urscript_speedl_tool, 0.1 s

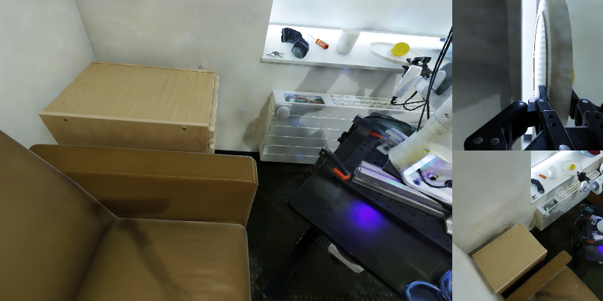R 863 408 980, 6 -1 100, 0 -100 -2, 21. Camera 449, 5 73 68, 100 -7 0

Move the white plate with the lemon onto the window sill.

speedl(in_tool([0.002, -0.026, 0.001, 0.00, 0.00, 0.00]), a=5)
rq_move(254)
